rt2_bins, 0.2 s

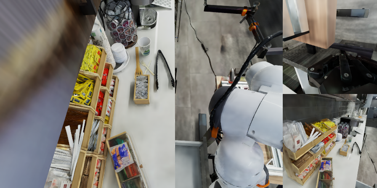R 141 301 -105, 12 -46 -88, 0 89 -46, 0. Camera 393 352 932, 17 -44 -88, -98 -14 -12

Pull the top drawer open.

0 128 135 141 128 128 128 255
